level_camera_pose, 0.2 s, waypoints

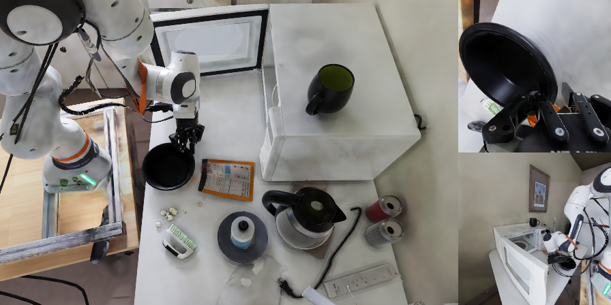R -145 916 473, -5 86 -50, 69 39 60, 34. Camera 960, 0 89 46, 100 0 0
R464729368495586450569539560034

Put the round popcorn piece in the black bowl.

R464723371495587450569539561034
